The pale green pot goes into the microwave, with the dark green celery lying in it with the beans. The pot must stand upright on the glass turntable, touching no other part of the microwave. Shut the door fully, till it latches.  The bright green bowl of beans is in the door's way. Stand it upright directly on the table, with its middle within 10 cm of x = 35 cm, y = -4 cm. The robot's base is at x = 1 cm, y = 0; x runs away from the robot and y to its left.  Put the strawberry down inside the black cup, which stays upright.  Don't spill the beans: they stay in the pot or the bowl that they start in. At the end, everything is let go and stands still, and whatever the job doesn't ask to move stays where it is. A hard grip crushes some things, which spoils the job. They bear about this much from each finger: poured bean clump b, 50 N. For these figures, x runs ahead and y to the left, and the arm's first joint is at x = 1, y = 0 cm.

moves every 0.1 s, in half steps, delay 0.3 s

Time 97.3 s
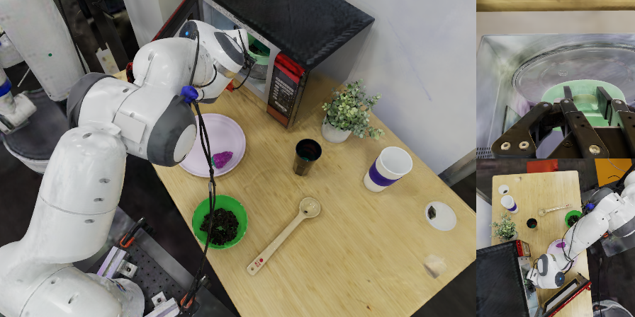C563 R511708454549573547431499573034e454612325

R497518501496506501490
R495514503496504501516
R495510503498502499516
R497504503498500499516
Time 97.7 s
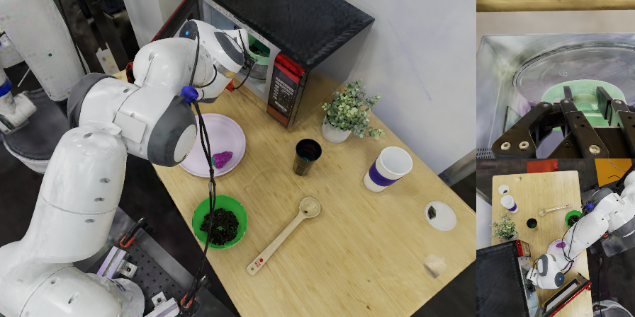C563 R511709454549574546432499574034e454612325

R500500500500500500510
hold
R501502496
R501502496
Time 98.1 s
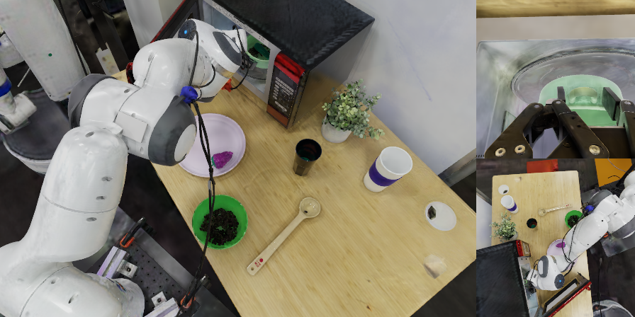C563 R510710455550574545433500574049e454613326

R501502496
R501502496
R501502496
hold
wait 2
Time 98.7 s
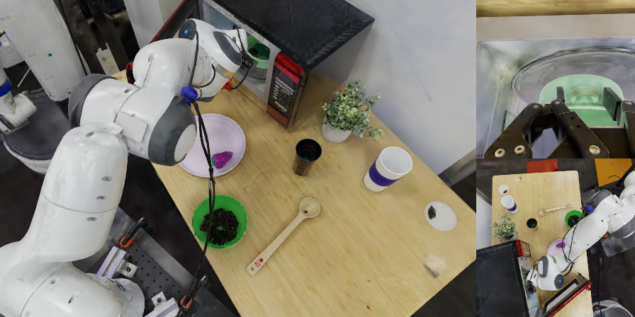C563 R511710455550574545433500574050e454613326

hold
hold
hold
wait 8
R494496494
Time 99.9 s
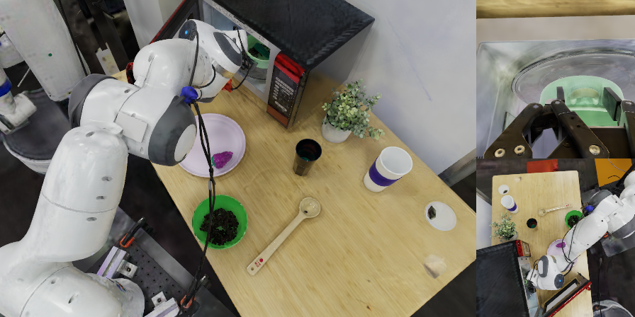C563 R510711455550574545433500574050e454613326

R487494488
R469488471
R455480456
R437460434497498501489
R426442416495494503489
R419412399489486507470
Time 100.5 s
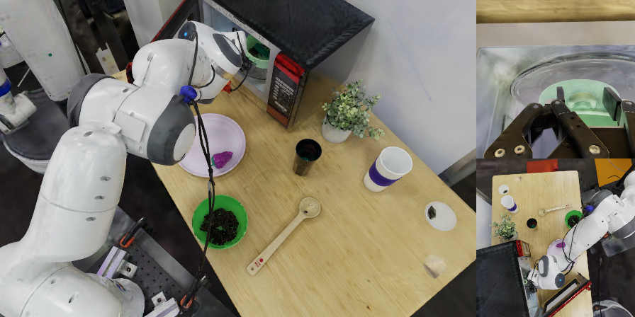C563 R508712454549575545432499574050e453612325

R418392388486480512478
R410372386480478517464
R404360386477478520474
R397354396476484517481
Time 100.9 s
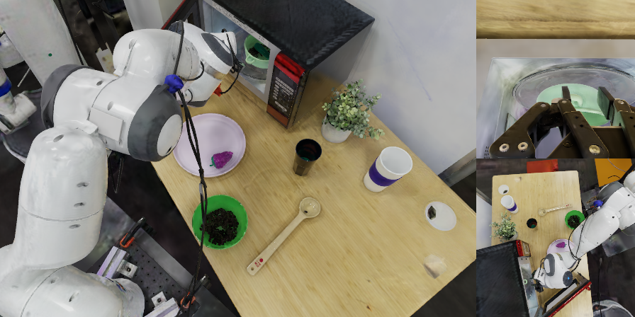C563 R499706446544577546429499571033e450600320

R392356403472492514490
R385360411471498512500
R383362419471502512500
R386364428471506512500
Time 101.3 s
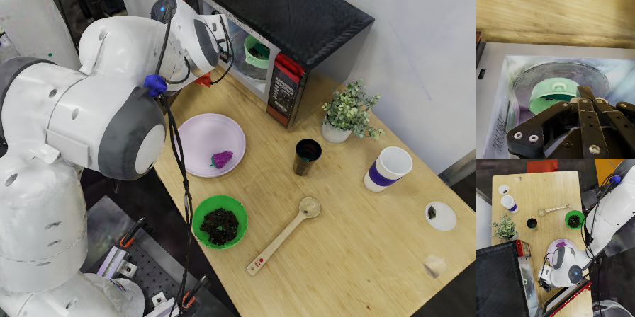C563 R486686436531584544424494565001e447583305

R390366436473506512500
R385386453476510511500
R378402474477512512500
R361432502482518511500
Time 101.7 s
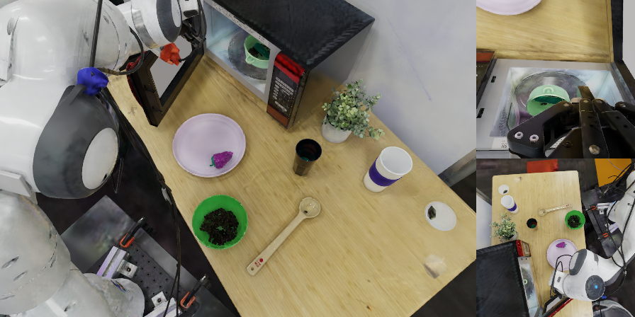C563 R468666427524591533426496567000e437572293

R346454523484524512500
R342480536486528512500
R347496546486528512500
R384532547489524509500
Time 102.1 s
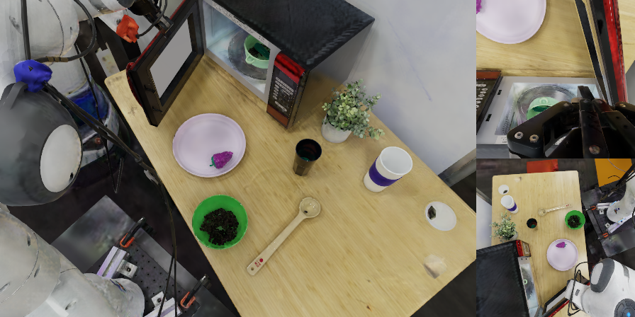C563 R448652422521595522430499571000e430569289

R418562546492522506500
R470592535495514503500
R505606523496510501500
R538588512
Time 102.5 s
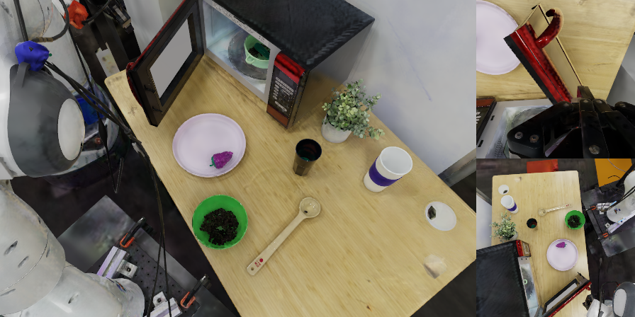C563 R424653425517597515437499578000e428572296

R556568501503504497500
R575536482507502492500
R590510468507500490500
R607494454511496487500
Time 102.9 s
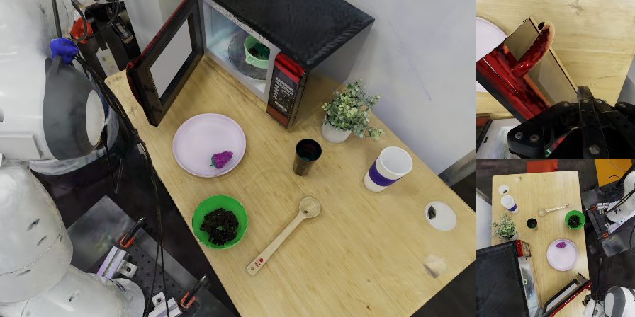C563 R423669426515598511440500580000e430576302

R619484441512492483500
R631486437510492480500
R634488435511492478500
R635492446511490478500
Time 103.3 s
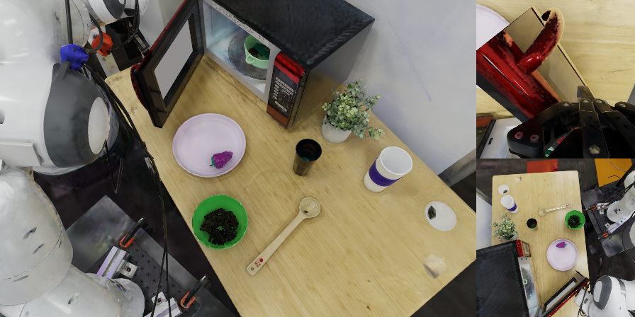C563 R434674424516598514441498581000e432575300

R634492454510490480500
R634490469510490480500
R632490479510490480500
R632490493510488480500
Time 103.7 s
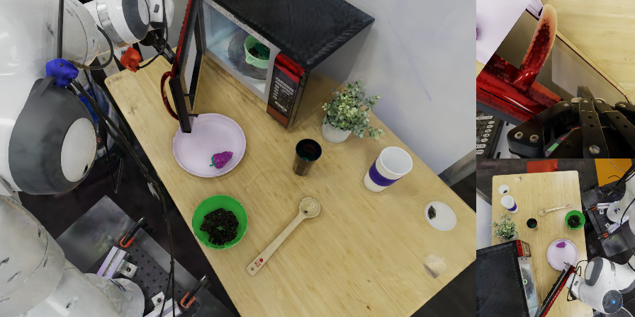C563 R454674417523595520439498579000e433571292

R631490504510488482500
R625492516509490484500
R621494530509490484500
R608500543509490486500
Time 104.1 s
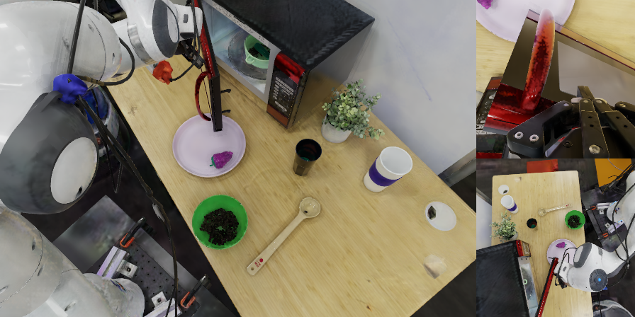C563 R474674414529592526436499577000e435570289

R602500555508490488500
R595500566506490489500
R593498571506490489500
R585498569505492491500
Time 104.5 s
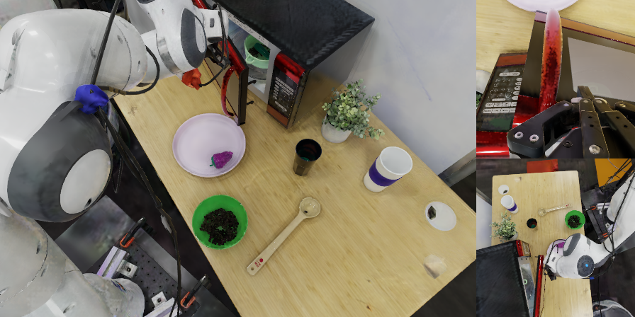C563 R491674414534589531434499575000e439571290

R580498567505492491500
R564498556504492493500
R555496551504494493500
R551494545504494493500
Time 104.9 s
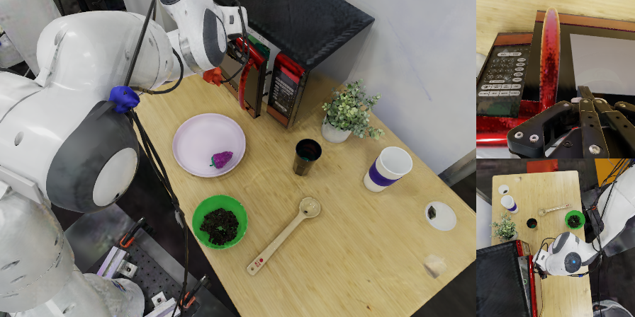C563 R502674420536587534433499574000e445575294

R544494541504494493500
R537494535504494493500
R528492530502496494500
R520494523502496494500
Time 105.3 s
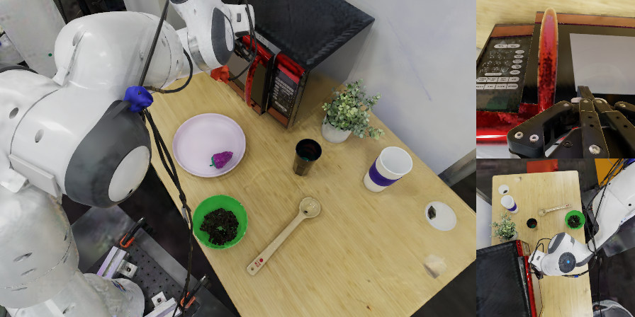C563 R506675423536586535432499573000e447577296

R516492522502496494500
R511496518
R507498513
R502500507
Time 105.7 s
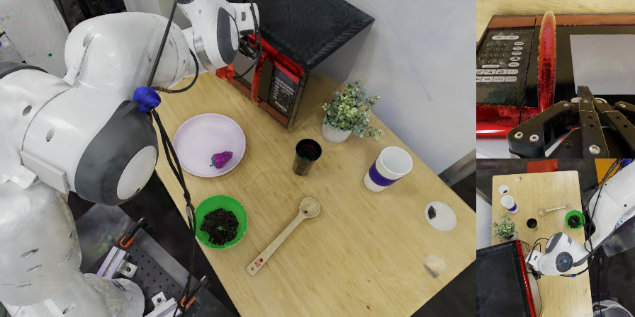C563 R509674425538585536431499572000e449579298

R501500504
R503498503
R503498503
R503498503
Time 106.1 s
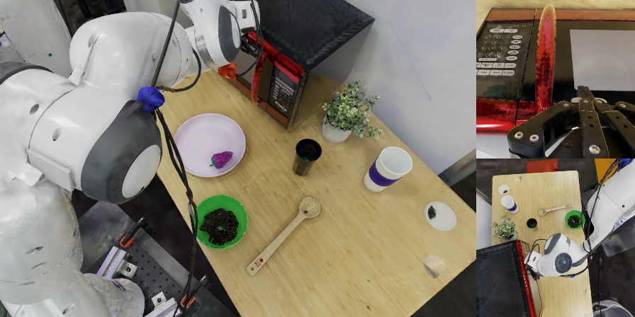C563 R510674426538585537430500572000e450579298

R503498503
R503498503
R503498503
R503498503
R503498503
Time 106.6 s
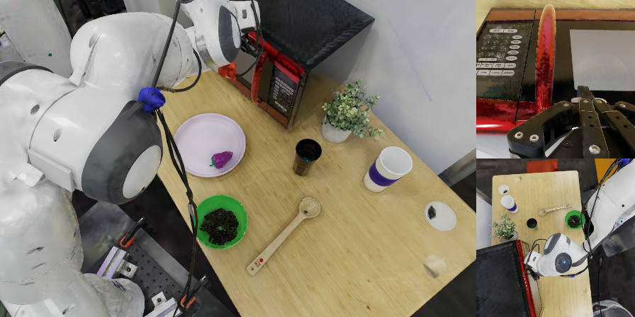C563 R510674426538585537430500571000e450579298

R503498503
R496496501499500502514
R489494496499502502505
R473488487497502503517
R458484474494502506508
R434478458491502508533
R414470441486504510524
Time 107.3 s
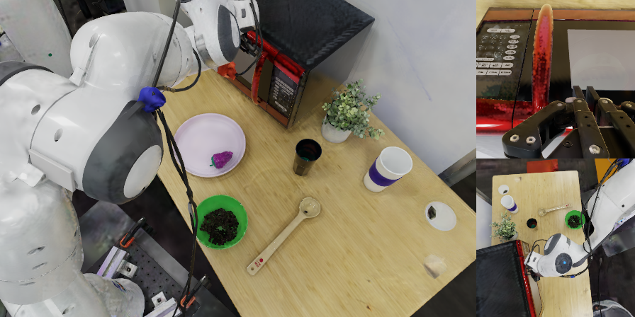C563 R509674427538585538430500571009e450579298

R407468429484502510536
R408470421484502510528
R426478422485502508524
R444488426486502506516
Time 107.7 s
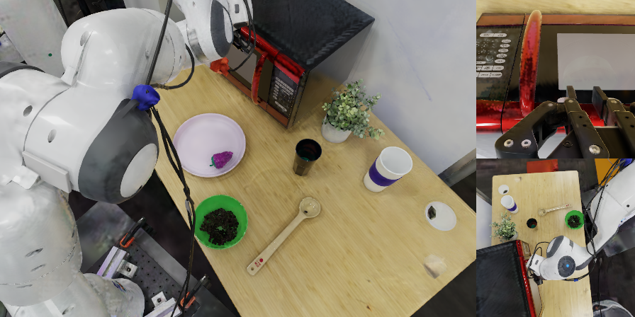C563 R503671428535586537430498571031e448578297

R464496436488502505507
R474502443491502503500
R480504450491502503500
R482504452491502503500
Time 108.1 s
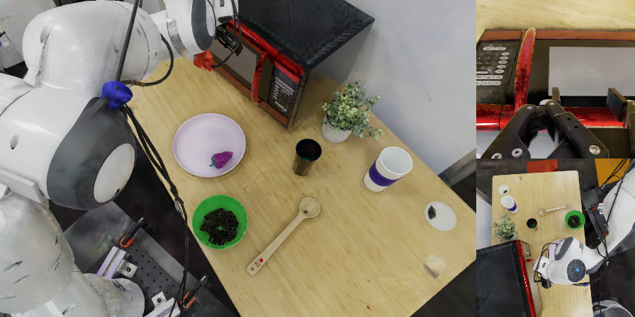C563 R494667424533588535430498571060e443574293

R483502455492502504500
R482502457492502504500
R483500461493502502500
R487498469
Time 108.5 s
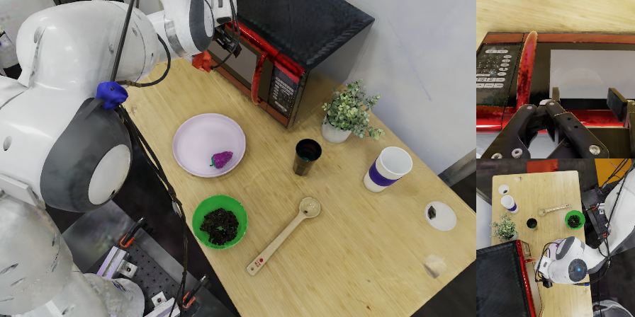C563 R493667423532588534430499571060e442573292

R491498481
R497500491
hold
R503504505
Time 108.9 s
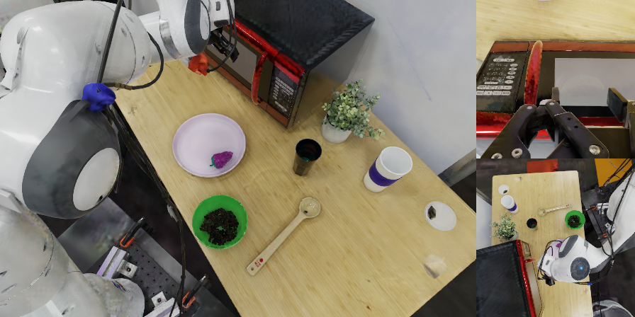C563 R491667418531590531430500572060e440572290

R504502508
R504502508
R503502509
R503502509
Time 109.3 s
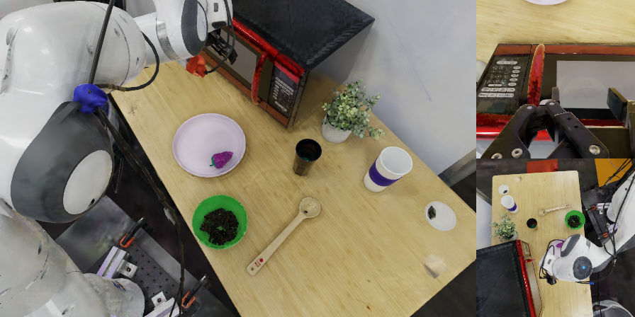C563 R491667416532590530430500572060e439571289

R503502509
R503502509
R503502509
R503502509
R503500509
R502500507
R501498504
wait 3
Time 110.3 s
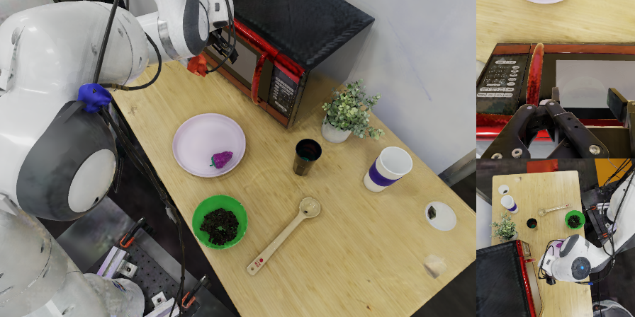C563 R491668417531590530430500572060e440571290

hold
hold
hold
hold
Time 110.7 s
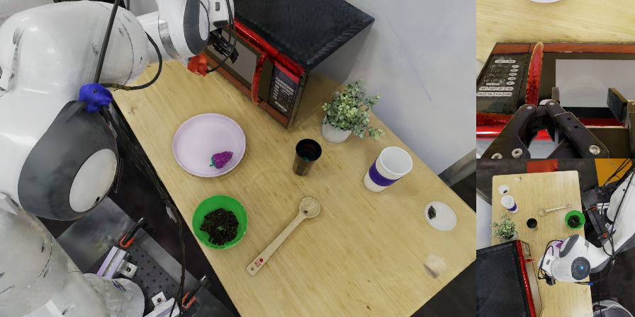C563 R491667418531590531430500572060e440571290

done
